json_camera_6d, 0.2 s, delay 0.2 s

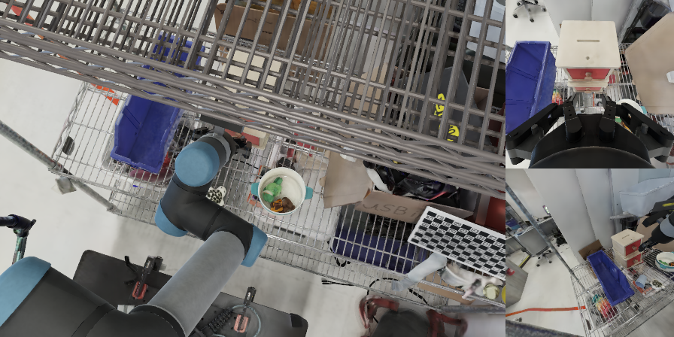R -55 -74 1214, 17 -24 96, 94 32 -9, 52. Camera 1362, 0 -27 -96
{"arm": {"position": [-0.055, -0.074, 1.214], "rotation": [0.284, -0.916, -0.282, 0.943, 0.320, -0.090], "gripper": 0.052}}

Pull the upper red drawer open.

{"arm": {"position": [-0.037, -0.118, 1.274], "rotation": [0.272, -0.898, -0.346, 0.944, 0.319, -0.088], "gripper": 0.052}}
